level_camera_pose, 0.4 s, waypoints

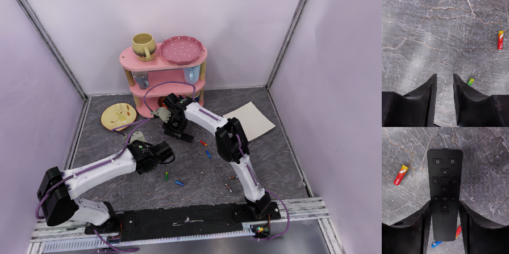R -74 855 554, -33 93 13, 37 0 93, 38. L -202 793 369, -36 75 55, 84 0 54, 21. Camera 925, -1 82 57, 100 1 0
R482714389467593513537500593038 L450698342464575555584500554021

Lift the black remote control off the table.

R485697382449580532514471595000 L451696345482585549579483559028
